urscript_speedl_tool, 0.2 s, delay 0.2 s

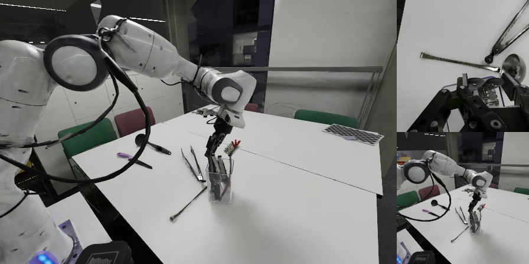R 27 387 626, -42 91 -2, 46 24 86, 52. Camera 586, -3 42 91, 100 6 0

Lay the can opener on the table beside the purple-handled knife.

speedl(in_tool([0.058, -0.041, -0.131, 0.00, 0.00, 0.00]), a=5)
rq_move(219)
